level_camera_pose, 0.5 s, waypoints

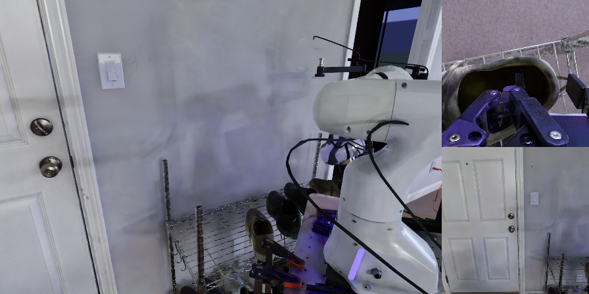R 653 624 1101, 36 93 -8, 25 -18 -95, 50. Camera 471, 0 34 94, 100 0 0
R663656525536593492525482405050

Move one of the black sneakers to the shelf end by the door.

R647632519531595492524484404050
